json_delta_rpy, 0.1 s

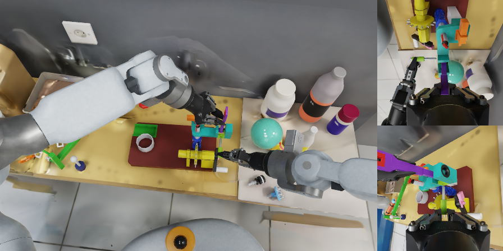R 389 -176 151, 53 55 -65, -19 -67 -72, 12. L 457 -193 236, -13 -63 -77, 95 -29 8, 16. Camera 84 -4 991, 45 -10 -89, -23 -97 0

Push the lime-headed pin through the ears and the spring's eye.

{"right": {"grip": 0.00}, "left": {"position": {"x": -0.5, "y": 0.1, "z": -1.5}, "grip": 0.00}}
